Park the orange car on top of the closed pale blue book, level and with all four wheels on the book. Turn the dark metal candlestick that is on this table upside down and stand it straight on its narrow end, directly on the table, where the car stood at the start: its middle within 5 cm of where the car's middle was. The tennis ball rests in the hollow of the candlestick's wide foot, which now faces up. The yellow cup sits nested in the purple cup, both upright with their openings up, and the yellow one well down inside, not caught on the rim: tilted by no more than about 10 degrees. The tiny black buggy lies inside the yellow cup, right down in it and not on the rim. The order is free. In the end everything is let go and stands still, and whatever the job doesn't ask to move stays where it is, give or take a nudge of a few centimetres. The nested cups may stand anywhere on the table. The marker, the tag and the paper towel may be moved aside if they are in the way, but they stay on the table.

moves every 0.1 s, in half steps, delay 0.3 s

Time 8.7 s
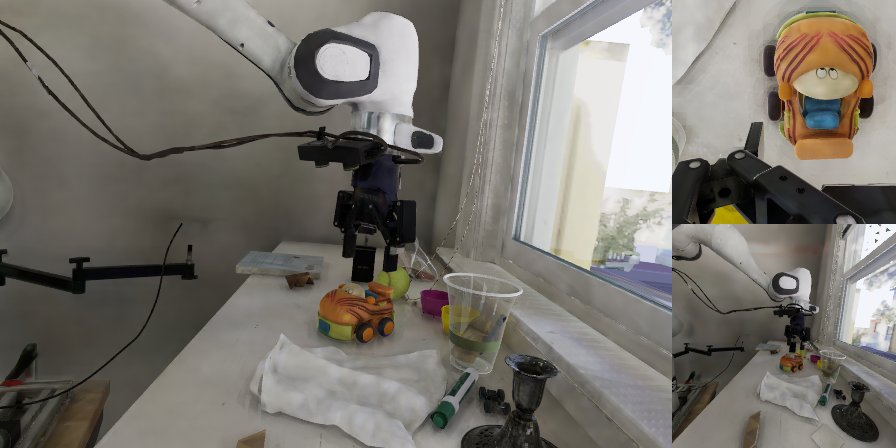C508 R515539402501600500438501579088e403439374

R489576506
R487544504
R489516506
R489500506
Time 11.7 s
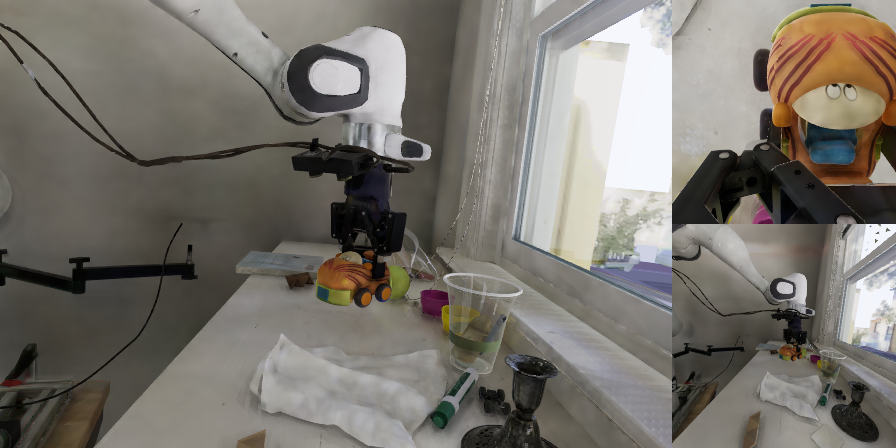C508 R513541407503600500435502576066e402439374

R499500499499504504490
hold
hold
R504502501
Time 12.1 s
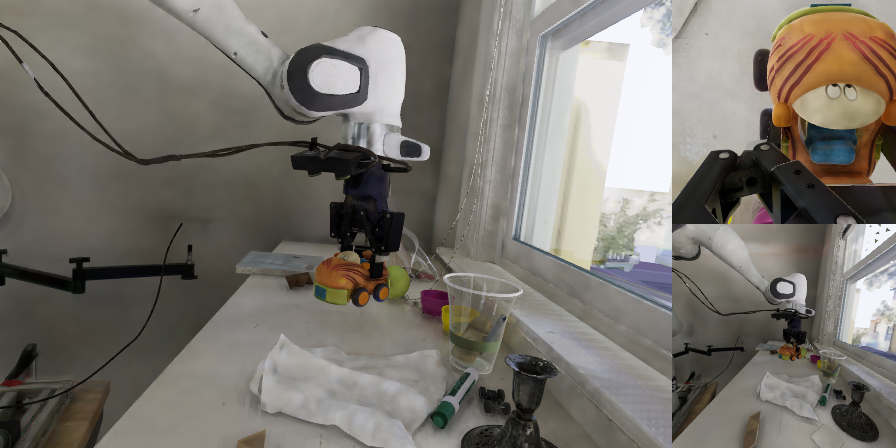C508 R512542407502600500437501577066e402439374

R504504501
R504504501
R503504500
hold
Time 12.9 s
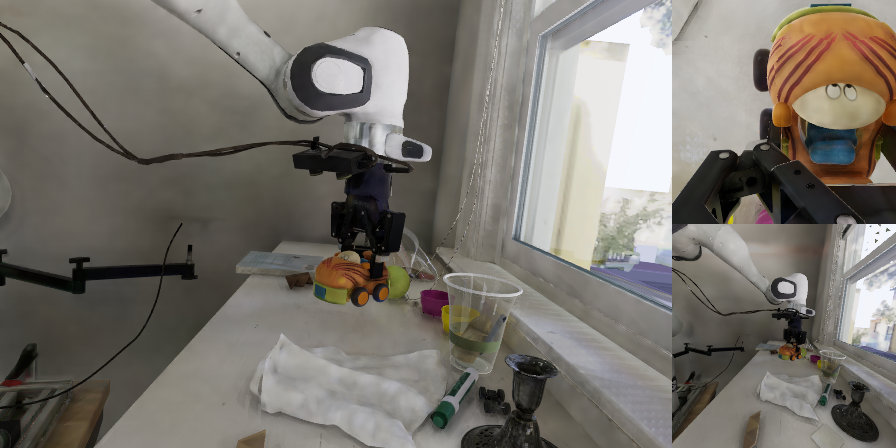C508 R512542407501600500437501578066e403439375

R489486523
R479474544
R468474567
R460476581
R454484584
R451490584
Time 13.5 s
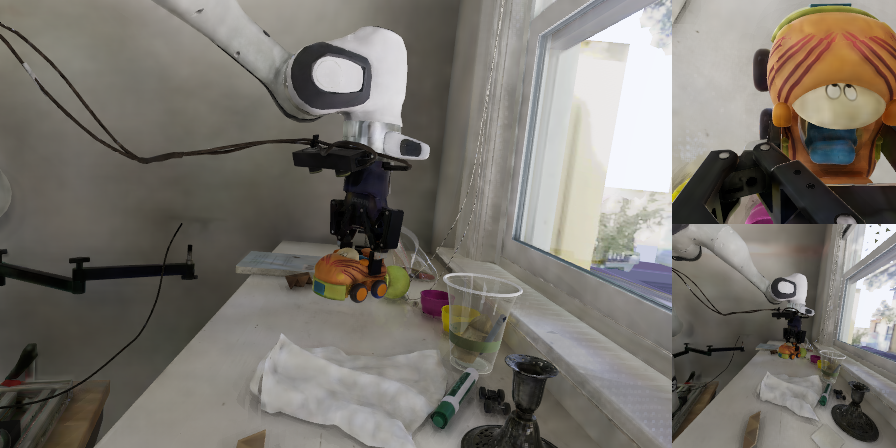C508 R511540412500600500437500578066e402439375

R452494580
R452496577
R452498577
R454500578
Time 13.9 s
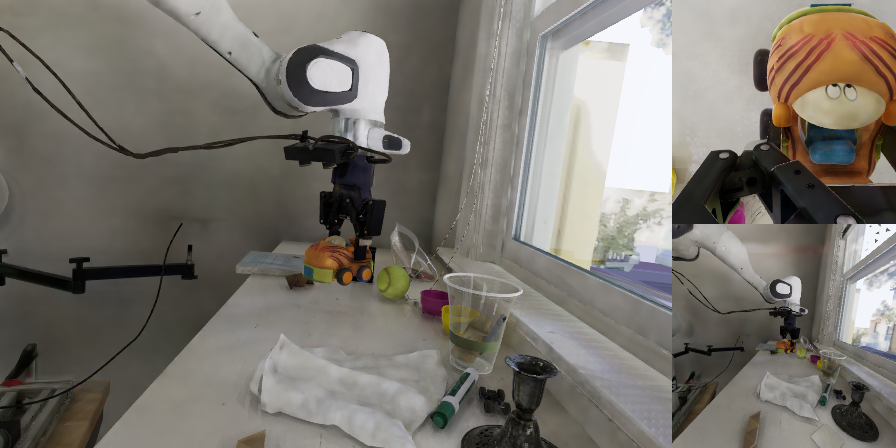C508 R505539426500600500437501577066e401439377

R454502578
R455504579
R460506581
R462508584
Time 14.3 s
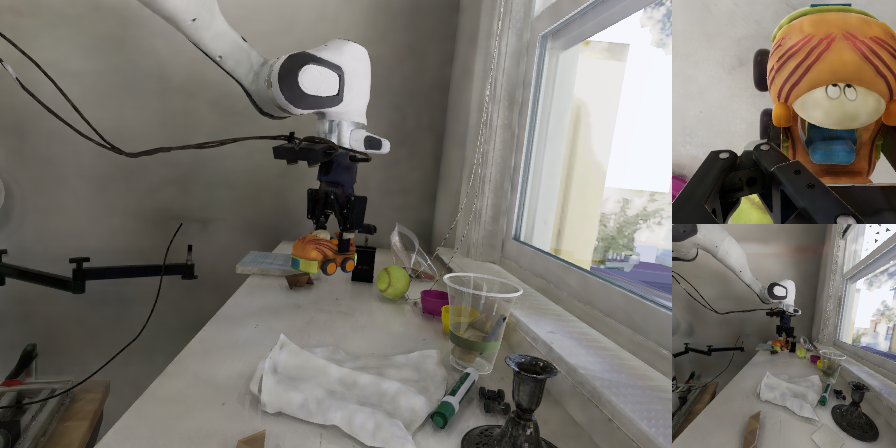C508 R499539437500600500437501577066e400439379

R465510584
R468510584
R469510585
R471510586
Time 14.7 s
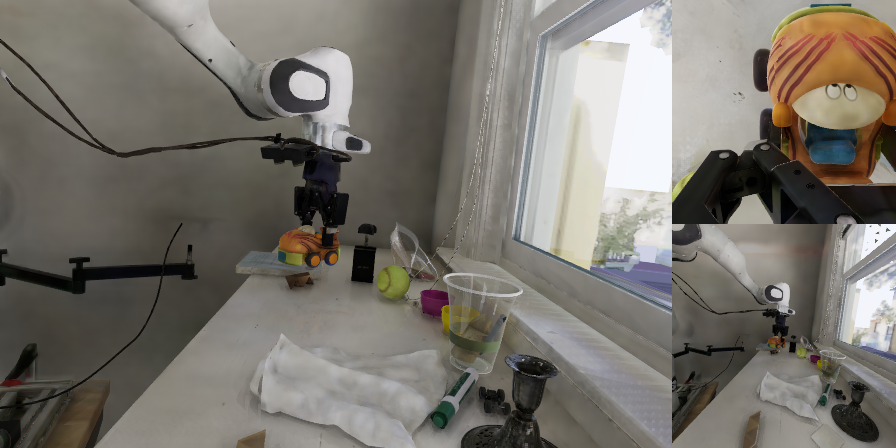C508 R491539451500600500437500578066e400439381

R471510586
R471510586
R471512586
R471514586
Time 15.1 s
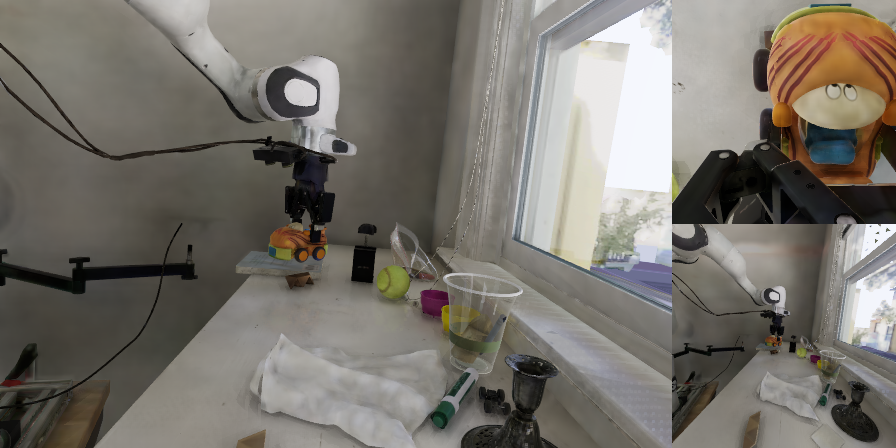C508 R485540464500600500437500578066e402440385

R471518586
R471522586
R479542569
R486558551
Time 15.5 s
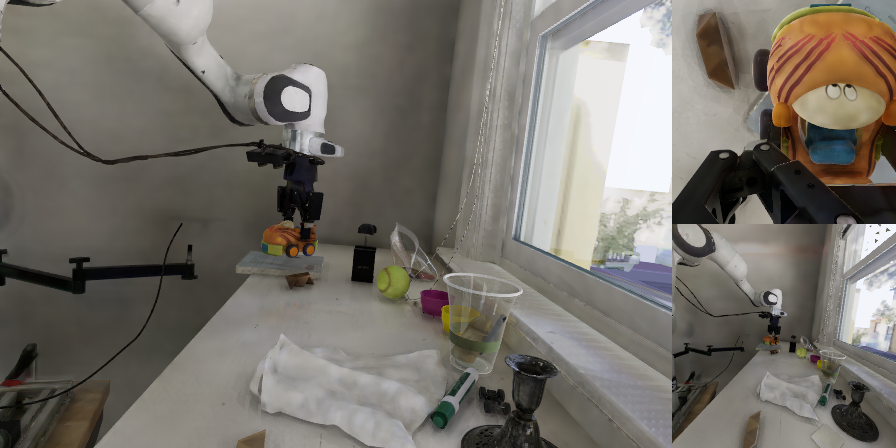C508 R480541475500600500437500578066e404442388

R497552531
R504536518
R509518511
R507504510
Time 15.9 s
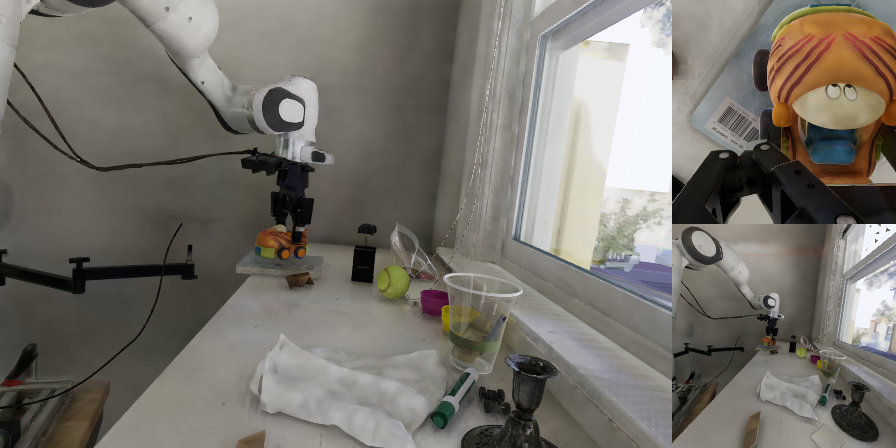C508 R475547485499600499437500578066e408444393

R504504507
R503504506
R503506506
R501506504501500496522
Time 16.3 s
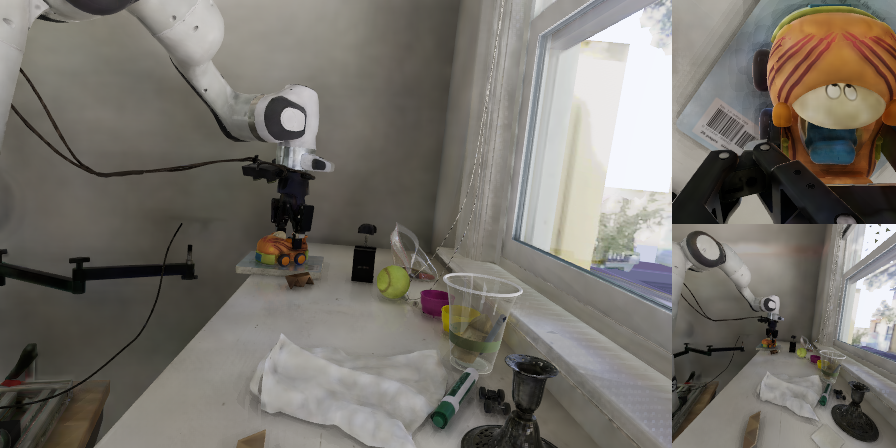C508 R476549485499600499437500578066e409445394

R501506501501500499522
R501504499500500500522
R500504497500502500516
R499504496500502500506
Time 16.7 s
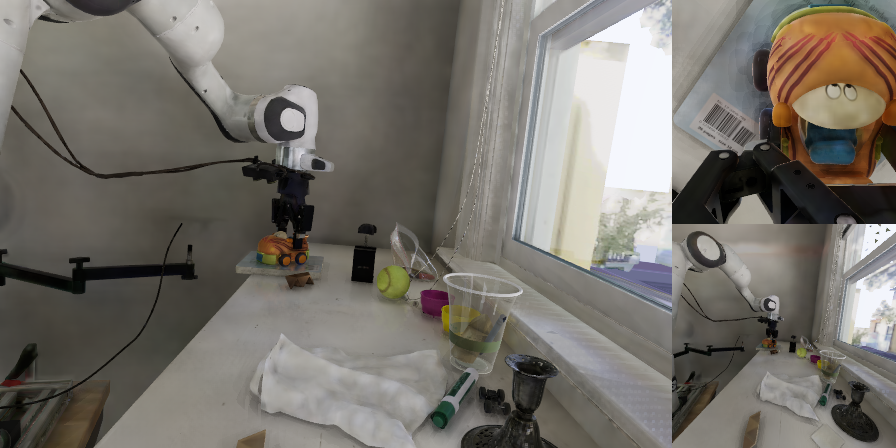C508 R476549487501600500437500578072e409445394

R499504496
R497504497
R497502497
hold
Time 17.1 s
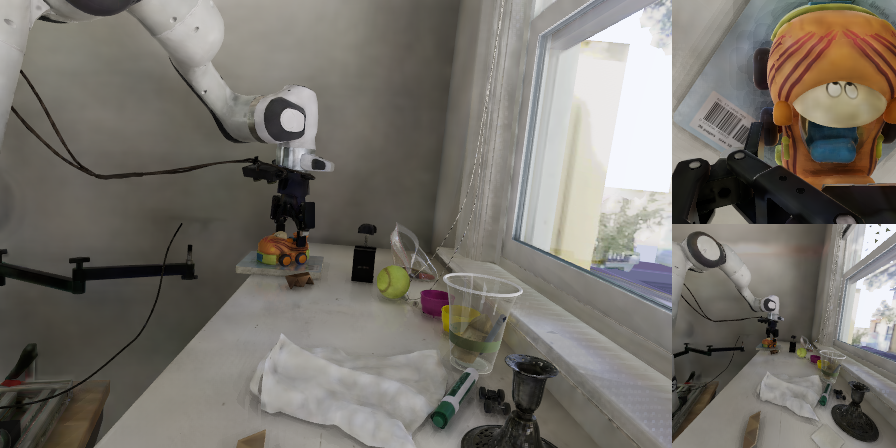C508 R477549486501600500438501578088e409445395

hold
hold
hold
R499482499
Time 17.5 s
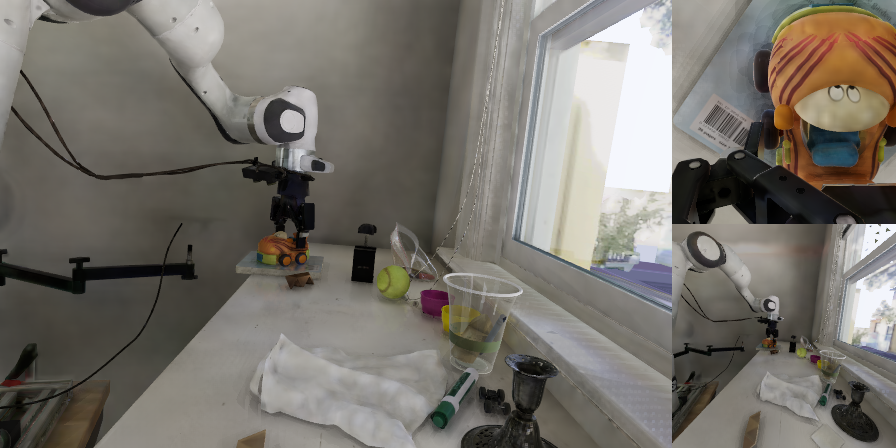C508 R476550486501600500438501578088e409445394

R499468499
R499442499
R499418499
R496428496
R493448496
R491474497
R490490499499498507500
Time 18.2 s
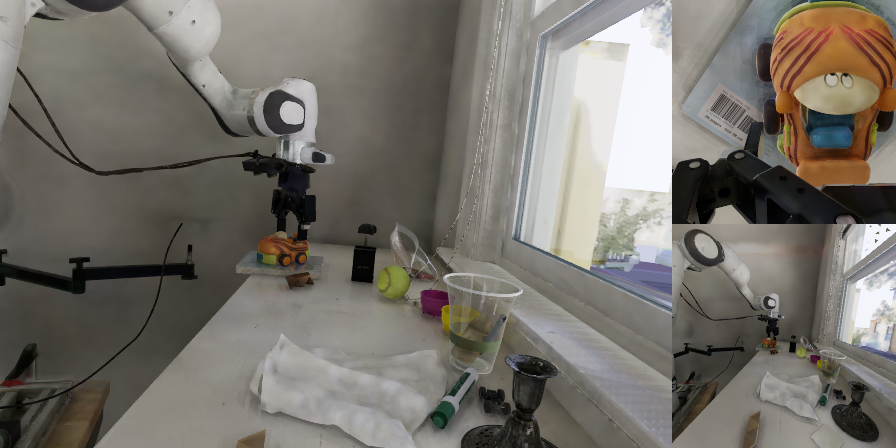C508 R477542486503600500438501578088e408444393

R490494499499498507500
R493494501500498506500
R496494504
R499496504
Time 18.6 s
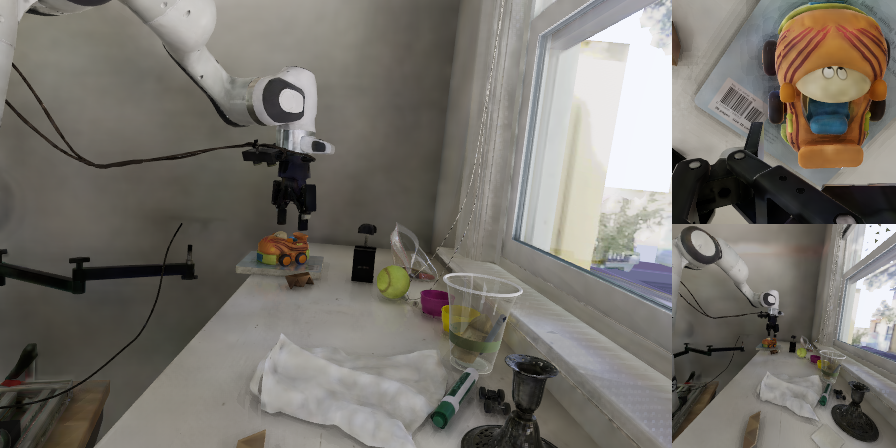C508 R477540486503600500438502579088e406444392

hold
hold
hold
hold
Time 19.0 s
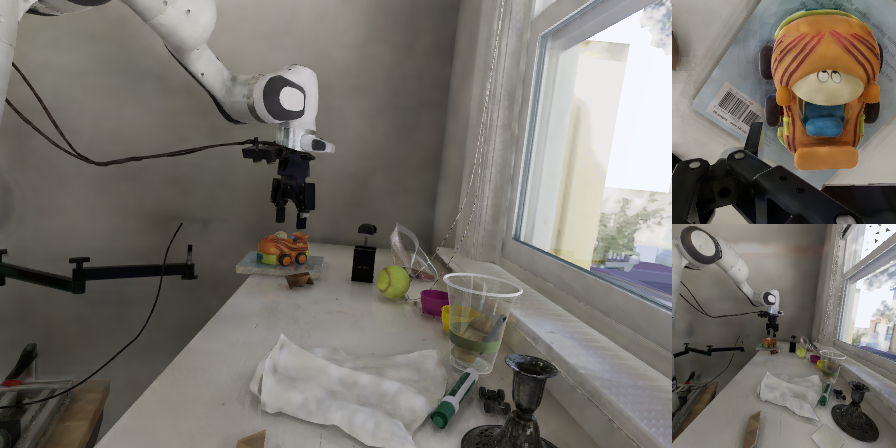C508 R476539486501600500438501579088e406444392

hold
hold
hold
hold
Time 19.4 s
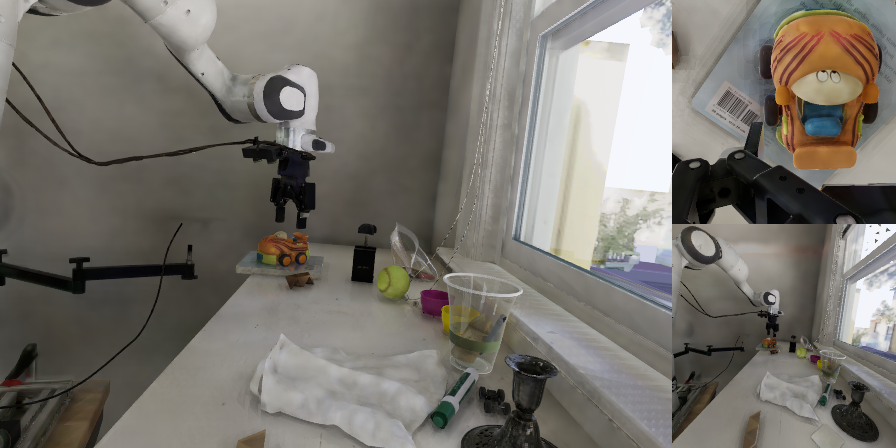C508 R476539486500600500437500578088e406444392

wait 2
R518486479
R535474459499498499500
R549474436499492499495
R557476422499486496495
R557482413497482494492
R553488412497480494500
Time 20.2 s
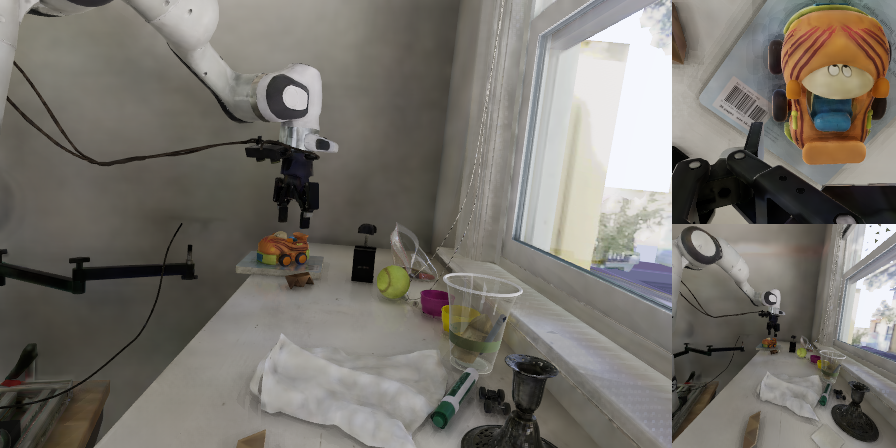C508 R479538484501600500436500577087e407444392

R547494409496478493491
R546498408496476493495
R547500406496474490491
R550500406496474490500
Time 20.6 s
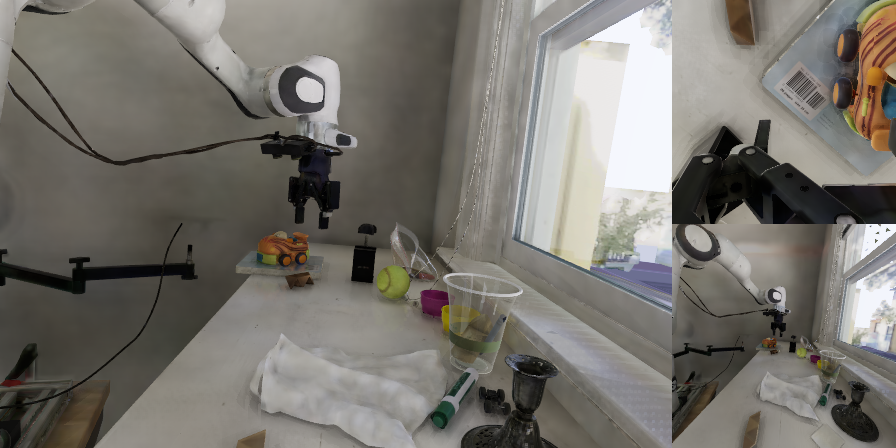C508 R491536473502600500429502570078e408443389

R552502408496474487492
R553502409496474487495
R555504408496474484491
R556504406496472484495
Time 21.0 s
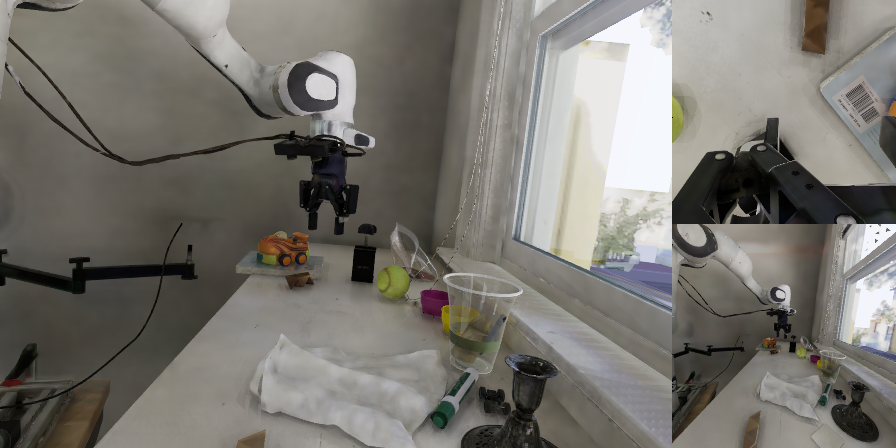C508 R498536462503600499421503562069e408443387

R556504406493472484492
R555502408493472484495
R553502409493474484491
R555502411494472486495
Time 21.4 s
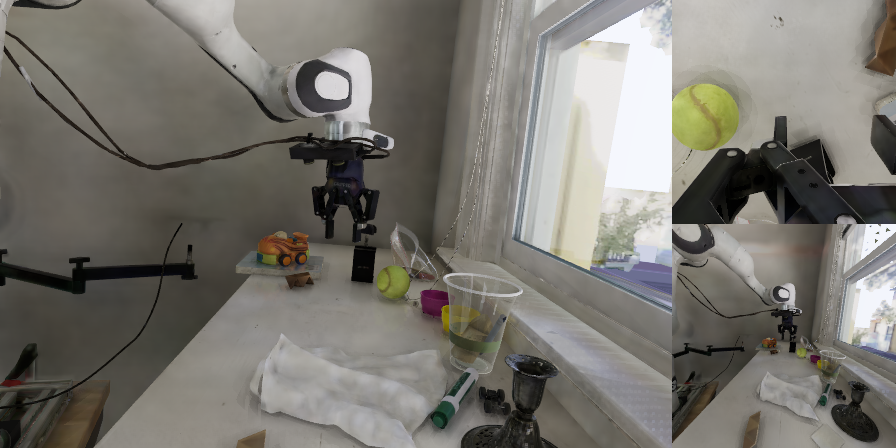C508 R508537449506600499413506550059e409442384

R553502409494472486492
R556500409494472486500
R556502409494472486491
R556502412494472486495
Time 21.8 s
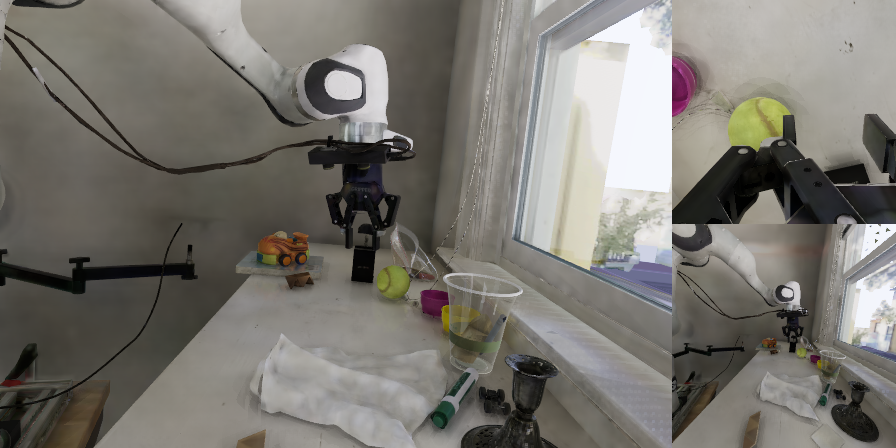C508 R516538439510600499409509539050e409442382

R556506415494472486491
R557508416494474486495
R559510418493474487490
R559512420493474487495
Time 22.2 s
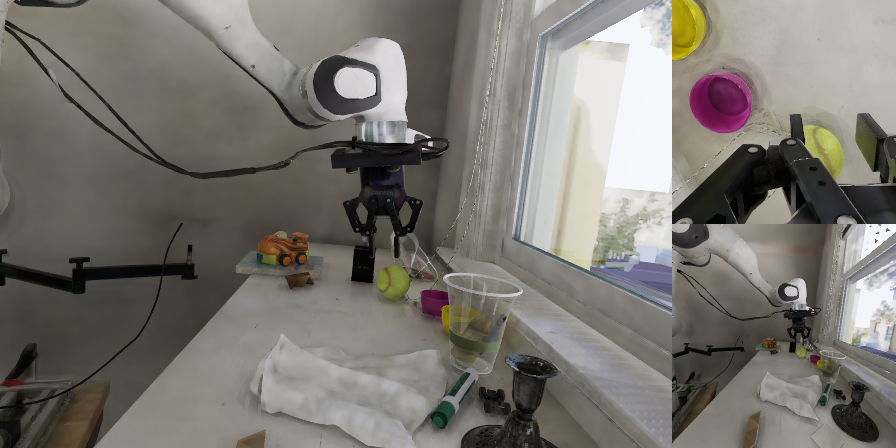C508 R525538427514599500404513527040e411442380

R543510445496480490500
R542512452496482490496
R541510459497482492500
R541510462497484492500
